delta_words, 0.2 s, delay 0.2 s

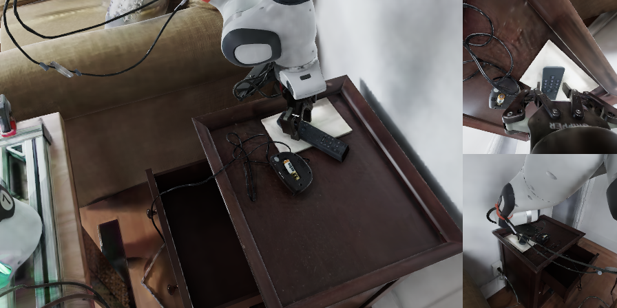R 167 757 576, 18 98 -11, 52 0 85, 61. Camera 1026, 0 83 55, 100 0 0

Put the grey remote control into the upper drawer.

R left 3 up 1 near 3 tipaway 0 open 1
